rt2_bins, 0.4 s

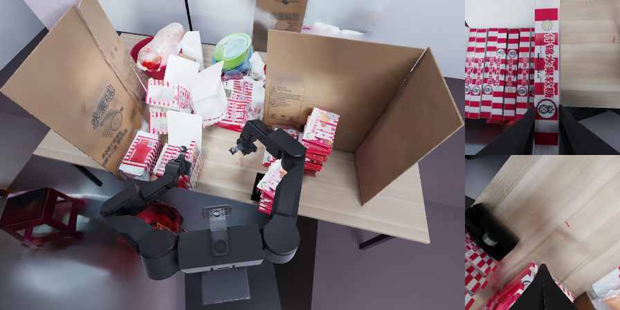R 530 -157 211, -7 12 -99, 89 46 -1, 0. L 475 164 243, 50 -15 -85, -33 -95 -3, 24. Camera -158 -43 1390, 50 -3 -86, -11 -99 -2

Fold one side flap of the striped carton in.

0 128 128 128 128 128 128 254 128 128 128 128 128 128 219
